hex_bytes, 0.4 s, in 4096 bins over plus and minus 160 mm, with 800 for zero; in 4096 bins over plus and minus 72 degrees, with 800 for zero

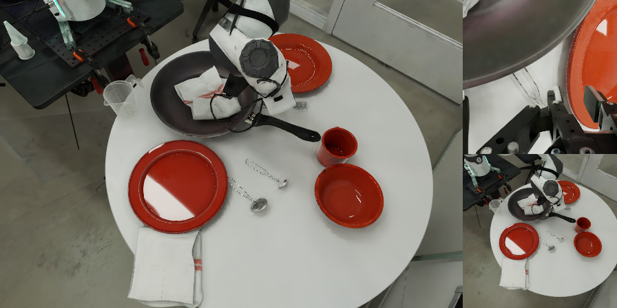R 145 678 566, 26 83 49, 37 -56 74, 30. Camera 741, 1 89 46, 100 -1 0

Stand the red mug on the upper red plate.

4946ED53895A65A8B9A8D
